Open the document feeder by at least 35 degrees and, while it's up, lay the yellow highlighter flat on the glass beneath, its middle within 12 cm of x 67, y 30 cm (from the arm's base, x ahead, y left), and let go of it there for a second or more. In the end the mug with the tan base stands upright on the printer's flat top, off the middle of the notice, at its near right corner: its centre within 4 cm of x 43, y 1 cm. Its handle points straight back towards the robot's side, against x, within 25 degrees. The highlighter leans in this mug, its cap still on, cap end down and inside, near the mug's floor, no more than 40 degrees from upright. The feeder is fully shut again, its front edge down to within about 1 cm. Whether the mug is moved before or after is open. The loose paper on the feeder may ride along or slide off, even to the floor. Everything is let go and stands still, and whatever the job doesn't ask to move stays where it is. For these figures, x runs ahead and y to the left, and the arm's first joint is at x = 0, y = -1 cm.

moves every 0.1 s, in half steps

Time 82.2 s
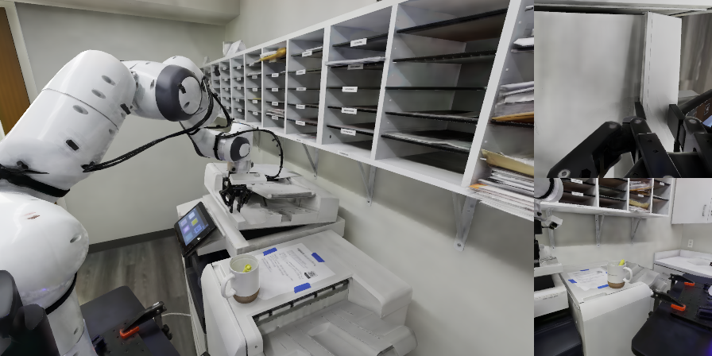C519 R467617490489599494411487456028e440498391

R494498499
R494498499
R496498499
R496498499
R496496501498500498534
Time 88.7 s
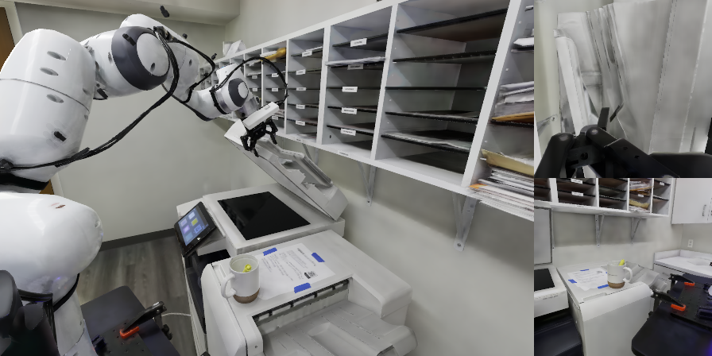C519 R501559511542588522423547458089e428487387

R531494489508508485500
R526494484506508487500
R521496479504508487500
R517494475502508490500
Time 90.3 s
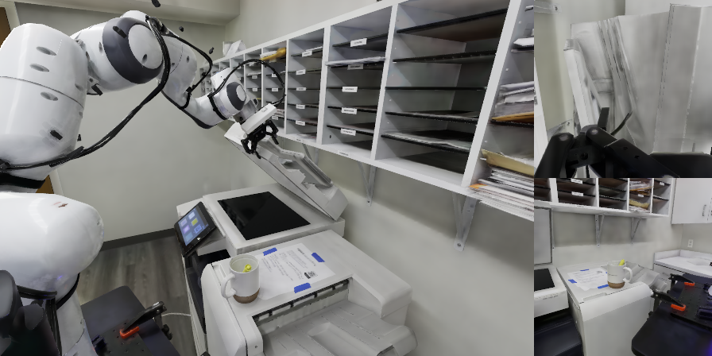C519 R503559509549584524425554463089e426484384

hold
R494496499
R487490494
R465476481498498502500
R445464470
R430458452495500509500
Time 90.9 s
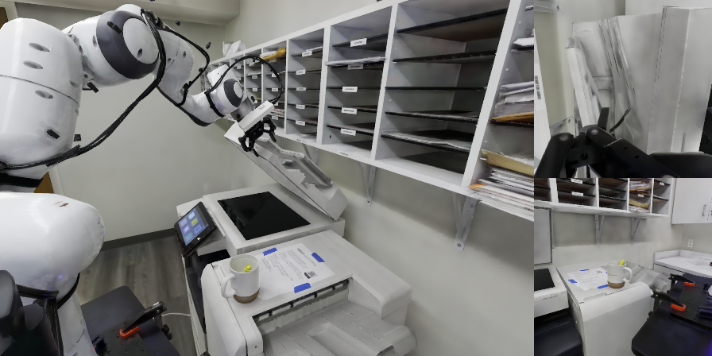C519 R499556507549584524425554462089e425482381

R424456436490500516500
R429462432488500518500
R436478421487500520491
R440496412483500523491
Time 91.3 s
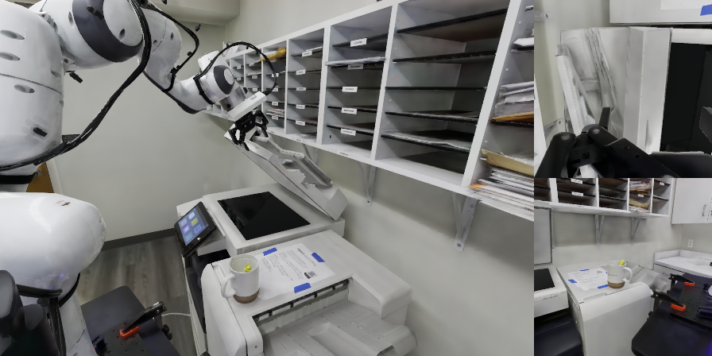C519 R491550498544587520422549461083e423475373

R445508413483500523493
R453528416481500521493
R461544417480500517492
R468558418478500517494
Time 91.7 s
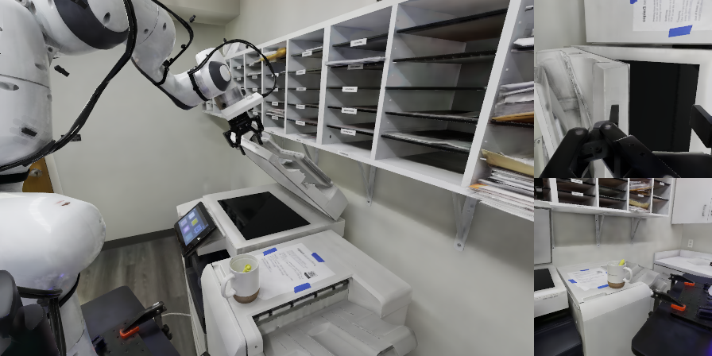C519 R487553485539591511417540460072e422471367

R473548439484498515500
R477548441484500513492
R480550436484500513492
R483556428480502513494
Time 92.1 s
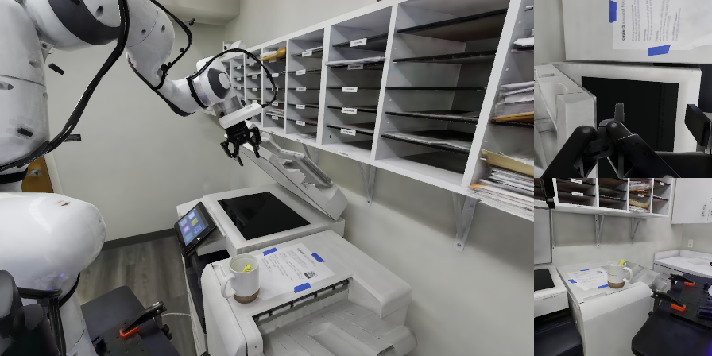C519 R485561475536593502415534459064e422470364

R485544440483502511500
R487544439483502511493
R486546435483502511493
R487552427481504509492
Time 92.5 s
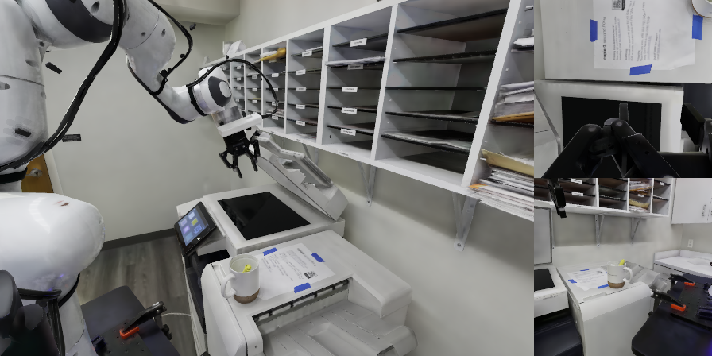C519 R484568467533594495414528458056e422469363

R491540441485502508500
R491540439483502509492
R492542434483504507492
R493548426481504507493
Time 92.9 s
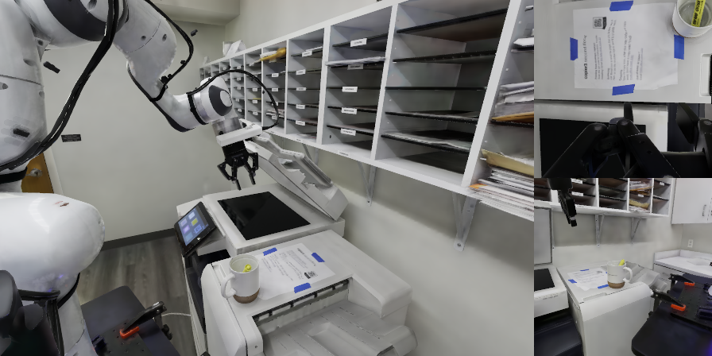C519 R483577456530594485412521458049e422469362

R495538440485504506500
R495540440482504505493
R497542436482504505492
R496548430481506505493
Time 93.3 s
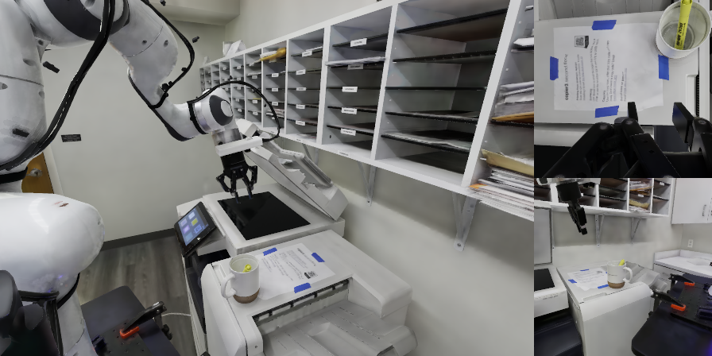C519 R482585446527593477411515458041e423469362

R498538444484506504500
R499540441484506504492
R499544439482506503492
R500552433480506503494
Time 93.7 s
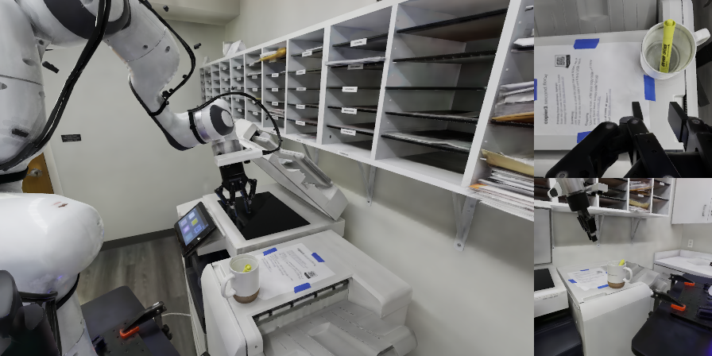C519 R481592435524592469409510459033e423469362

R500544447482506503500
R502546447482506503494
R503546449482506503494
R503546449482506503500
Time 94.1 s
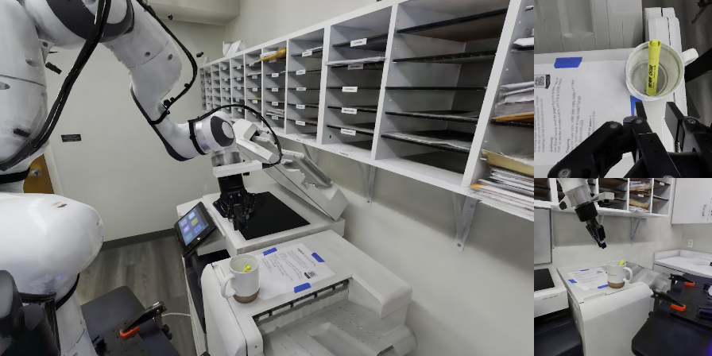C519 R480599426522589461408505461027e424470363

R503542455484506502500
R506532469486504502500
R507524477490504501500
R508520483490504501500
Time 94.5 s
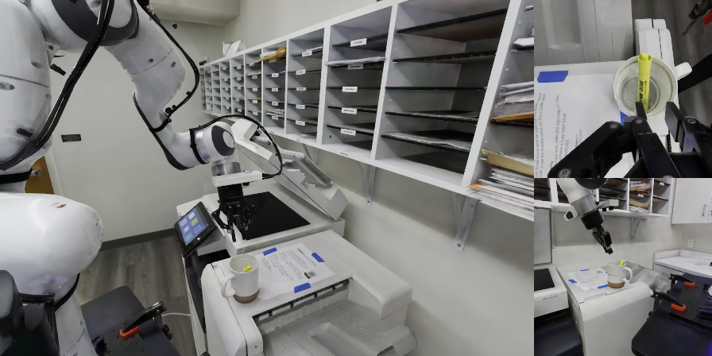C519 R479604420520587455408502462027e425471365

R508516485492504499500
R508514487492502499500
R506514489492502499500
R507514491492502501500
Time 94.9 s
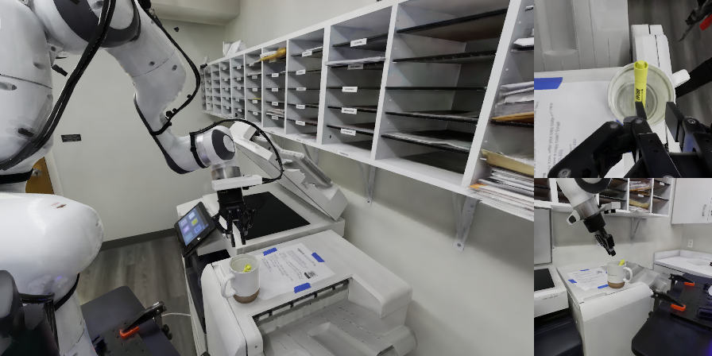C519 R479606417520586453407501462027e425471366

R507514491494504501500
R509512493494504501500
R508508497494504501500
R508506501
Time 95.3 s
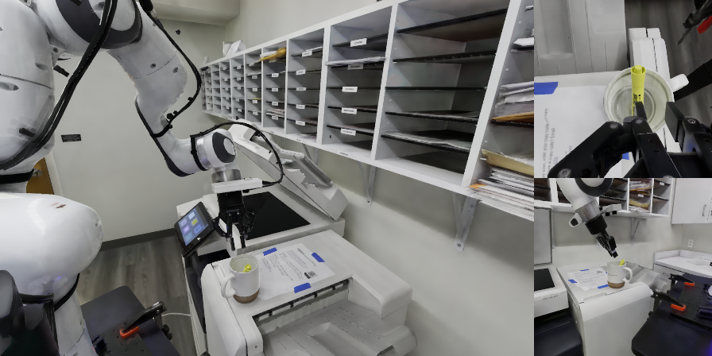C519 R479608415520585451407500463027e425471367

R507504505
R507502505
R507500507
R507500507
R507500509
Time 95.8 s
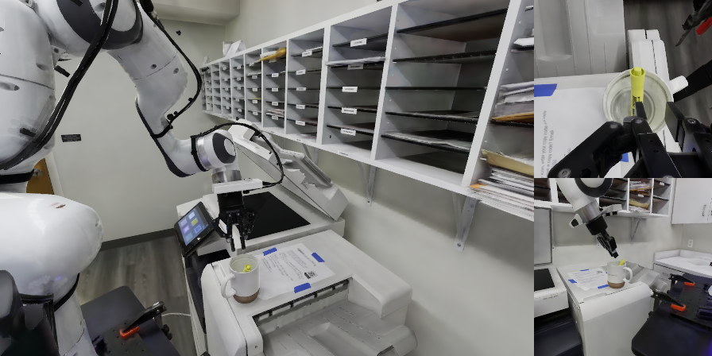C519 R479608414519585450407500463027e425472367

R507500509
R505500509
R501502508
R499502504
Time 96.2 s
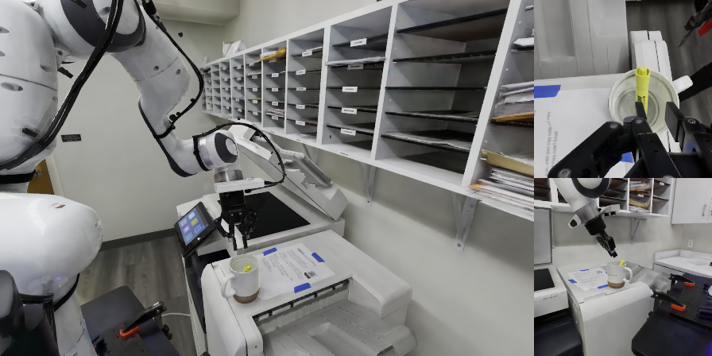C519 R481608415520584450407500463027e426473368

R496502503
R494500501
R494500501
R494498501
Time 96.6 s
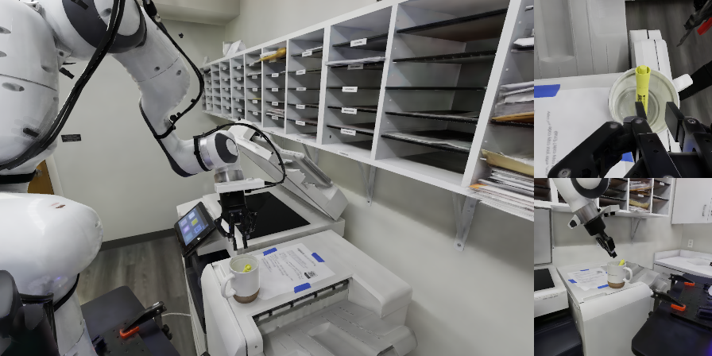C519 R481608416519584449407500464027e426473369

R496498499
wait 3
R501510494502492500500
R504520489502488500500
R509540478502482500500
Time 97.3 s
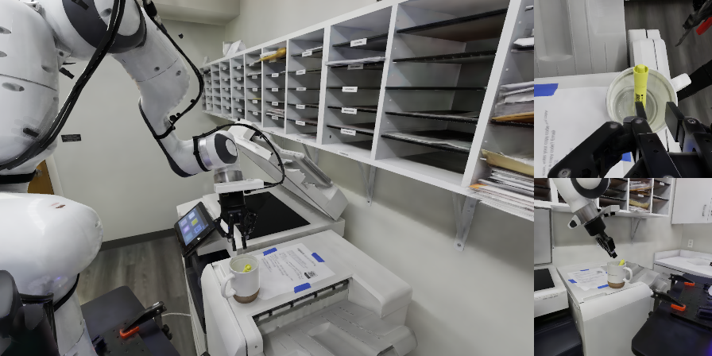C519 R480609415519584450407499463027e426473369

R516556471502476500500
R520562469504476497500
R520558471504480497500
R519548475502484498500
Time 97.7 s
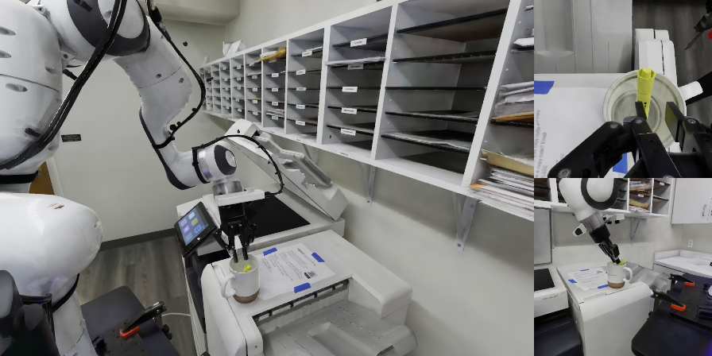C519 R481616411522584451410499457027e427474370

R517538481502486498500
R516532485504488497500
R516528487504490497500
R515522490504490497500
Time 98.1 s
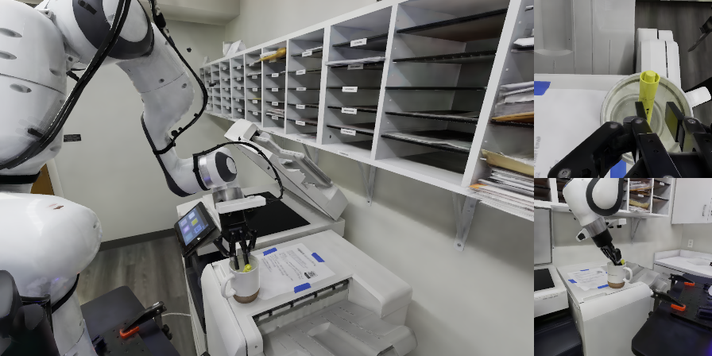C519 R482620409523584451411499455027e427475372

R515520490504492497500
R514522488504492497500
R514524488504492497500
R514520488504492497500
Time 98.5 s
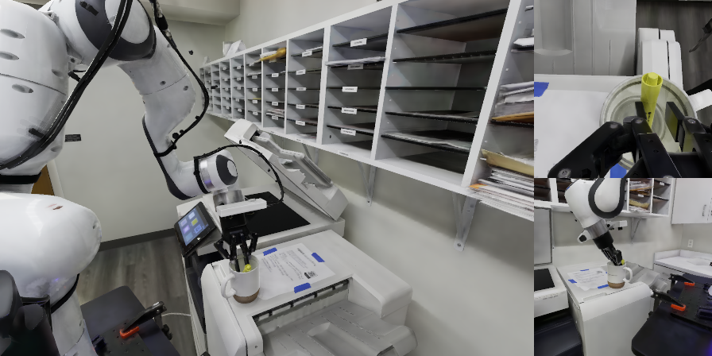C519 R483622409524584452411499454027e428476373

R513516490502492498500
R511512494502492498500
R512510496504492497500
R512508496504492497500
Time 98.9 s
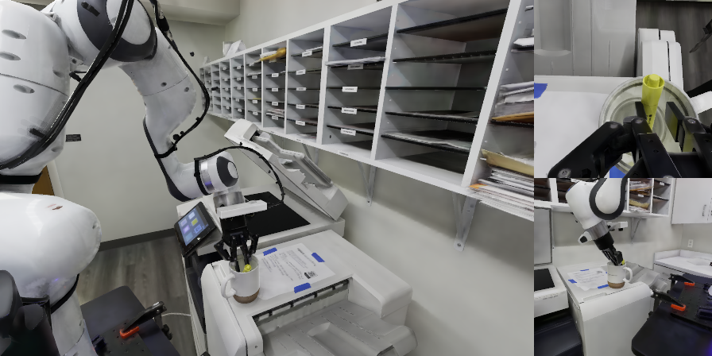C519 R483623408524584452411499454027e428476373

R512508496504492497500
R507508495502494498474
R503506495502498500474
R500502498500498500476
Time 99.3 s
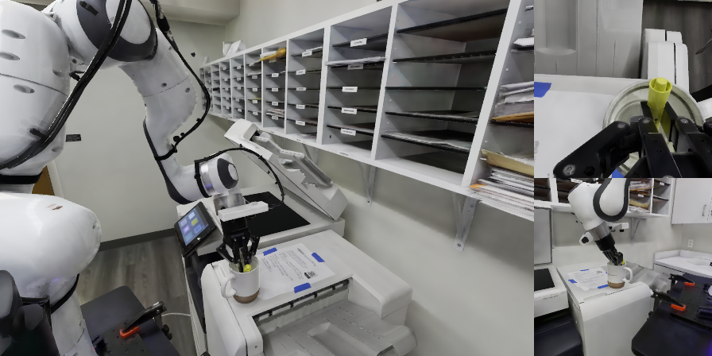C519 R484623408526585453412500452016e428476373

R498500500500500500484
R498500500500500500484
R498500500500500500484
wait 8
R500488498
R499474496
R503436492
R504400487
R504362487
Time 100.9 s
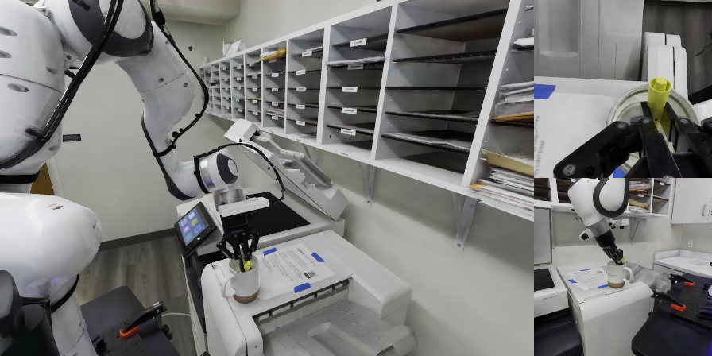C519 R485618408526585454412500452016e428473369

R502338490
R495354509507496505490
R490380526512492510490
R485432549519486517490
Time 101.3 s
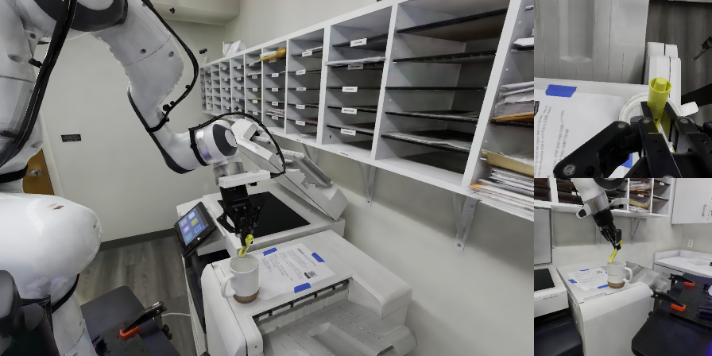C519 R486599411526587459414502449016e425467356

R479474566524482525490
R482498557520486523490
R486514569524484523490
R489520578528482522490
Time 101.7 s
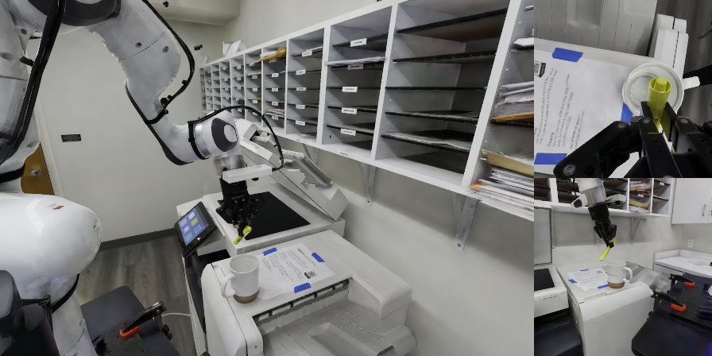C519 R483599420520594472419500441016e425466354

R494520572523484521490
R495524576525484521490
R496526585527482520490
R499520577525484519490
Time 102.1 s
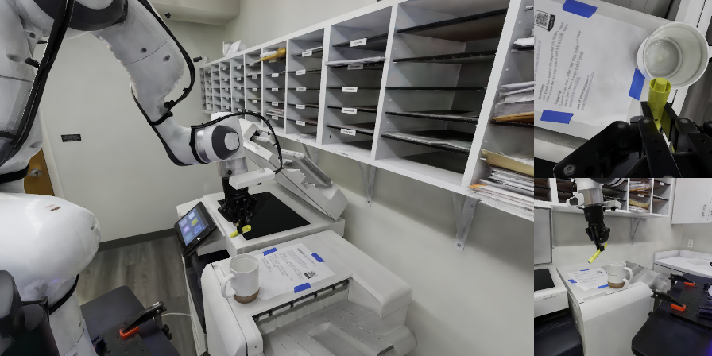C519 R481602431513598487425501433016e426467357

R500522583527482516490
R502522593529480518490
R504518582526482514490
R505522588528482514490
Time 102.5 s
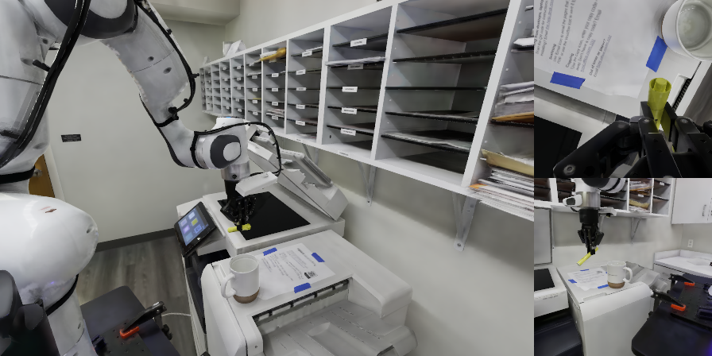C519 R479606441507600501432506427016e427469361

R504524596531480516490
R503522587526482514490
R506524592530480512490
R505526600534480513490
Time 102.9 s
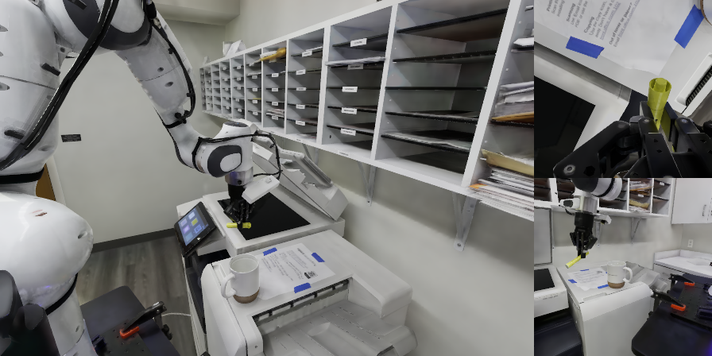C519 R478609452500599516439513422016e431472365

R503522590530482512490
R504524594532482511490
R503524603534480511490
R504518594532482509490
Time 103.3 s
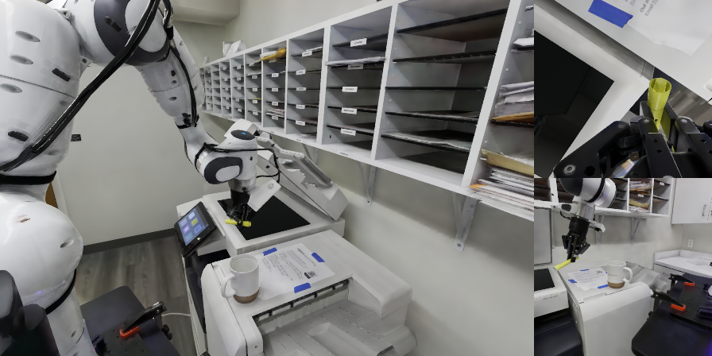C519 R477613462493595530447522418016e436476369

R505520600534482509490
R504522607540482508490
R504518596536484509490
R511524601534486509490
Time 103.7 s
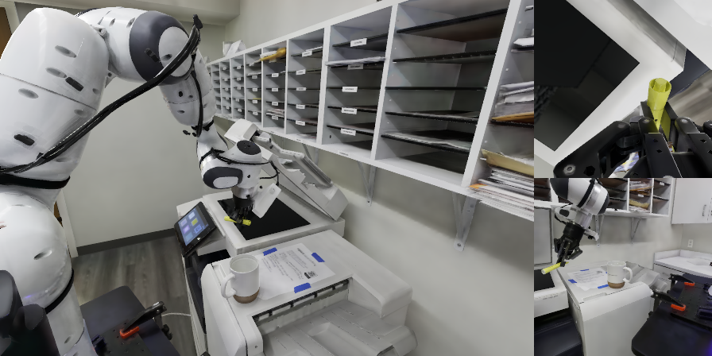C519 R475617473487590543454533417016e445482373

R516528607533488507490
R517522599529490508490
R527532599523494507490
R539540599519498505490e569590532
